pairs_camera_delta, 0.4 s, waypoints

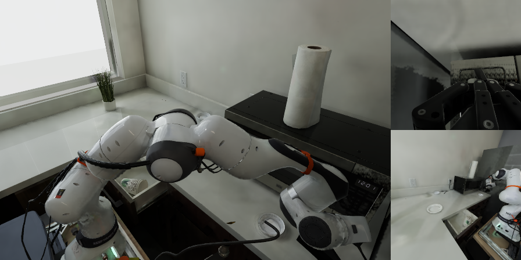R 508 332 770, 68 28 68, -53 -45 72, 0. Camera 751, 0 -85 -53

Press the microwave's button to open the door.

position x=+11 y=-3 z=+12 rotation rx=-0.9 ry=-0.4 rz=+0.8 grip=+1
